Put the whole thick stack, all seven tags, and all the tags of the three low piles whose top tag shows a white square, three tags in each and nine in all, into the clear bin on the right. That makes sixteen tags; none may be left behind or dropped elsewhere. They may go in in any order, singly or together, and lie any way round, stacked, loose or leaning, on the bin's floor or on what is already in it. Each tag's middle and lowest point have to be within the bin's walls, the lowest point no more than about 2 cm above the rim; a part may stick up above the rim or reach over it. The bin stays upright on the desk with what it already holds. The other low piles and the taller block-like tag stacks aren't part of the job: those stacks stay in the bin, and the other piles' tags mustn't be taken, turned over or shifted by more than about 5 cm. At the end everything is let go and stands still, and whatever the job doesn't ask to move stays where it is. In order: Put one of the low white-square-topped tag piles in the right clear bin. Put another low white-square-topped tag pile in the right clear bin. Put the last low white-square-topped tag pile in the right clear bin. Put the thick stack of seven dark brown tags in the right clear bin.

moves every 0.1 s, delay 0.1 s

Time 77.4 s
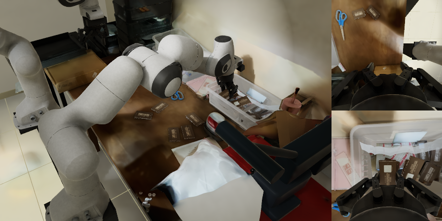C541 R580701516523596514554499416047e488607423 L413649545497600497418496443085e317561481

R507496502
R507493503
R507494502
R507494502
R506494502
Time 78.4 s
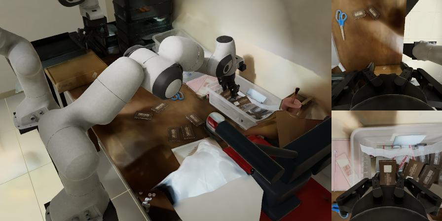C541 R582700517523596515556499417047e489608424 L413649545497600497418496443085e317561481

hold
hold
hold
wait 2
R499499500500500501530
R499499500500500501530
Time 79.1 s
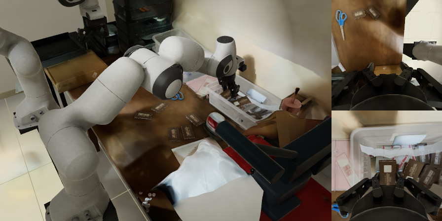C541 R582700517523596516556500417047e489608423 L413649545497600497418496443085e317561481

R499499500500500501530
R499499500500500501522
R499500499500500501514
R500500499500500500505
hold
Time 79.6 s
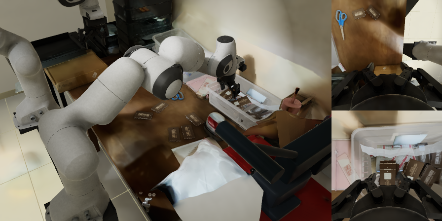C541 R581700517522596516556501417076e489608423 L413649545497600497418496443085e317561481

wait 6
R498491499
R498483499
R495466496
R492450492
R485441486
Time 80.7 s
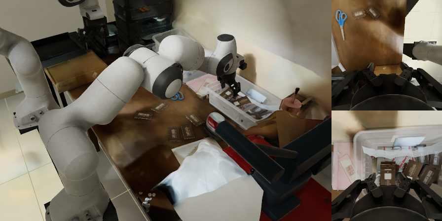C541 R582696517523596517556501417076e489606423 L413649545497600497418496443085e317561481

R479438480
R471441474
R465446469
R469465472498500502500
R476481476498501502500
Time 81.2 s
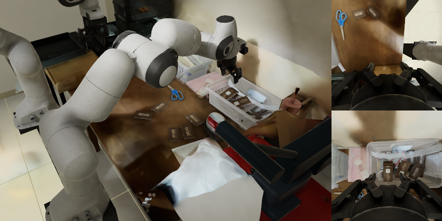C541 R578675515524595518556501417076e484593418 L413649545497600497418496443085e317561481

R483494481498501502500
R488502486
R491503489
R493501491
R494498492
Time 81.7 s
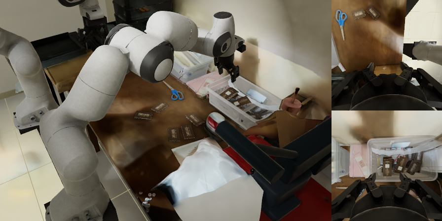C541 R574673511523596516556500417076e481587415 L413649545497600497418496443085e317561481

R496496495
R498496497
hold
hold
R502502502
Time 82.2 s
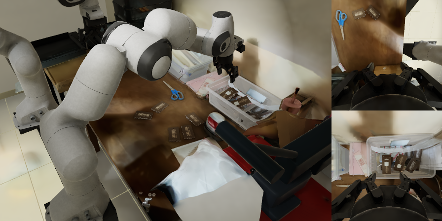C541 R572671509522596515556500417076e480584414 L413649545497600497418496443085e317561481

R502503502
R502502502
R502502502
R502501502
R502501502
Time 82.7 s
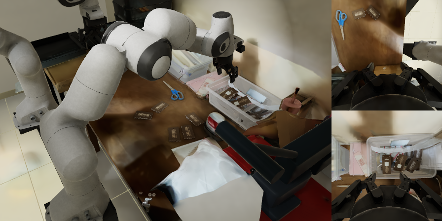C541 R572672509522596516556501417076e480584414 L413649545497600497418496443085e317561481

R502501502
R502501502
R502501502
R502501502
R502501502
R502501502
R502500502
R502500502
R502499502
R502499501
hold
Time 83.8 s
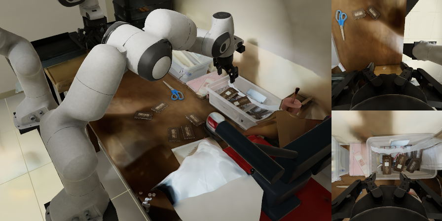C541 R573672509522596516555501417076e480585414 L413649545497600497418496443085e317561481

hold
hold
hold
hold
hold
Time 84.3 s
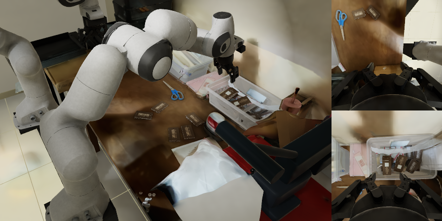C541 R573672510523596516555501417076e480585414 L413649545497600497418496443085e317561481

hold
hold
hold
hold
hold
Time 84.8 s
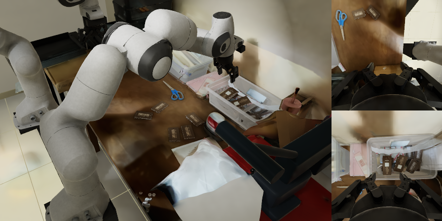C541 R573672510523596516555501417076e480585414 L413649545497600497418496443085e317561481

hold
hold
hold
hold
hold
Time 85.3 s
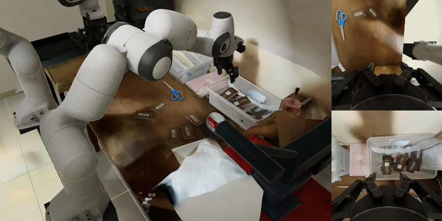C541 R573672510522596516555501417076e480585414 L413649545497600497418496443085e317561481

done
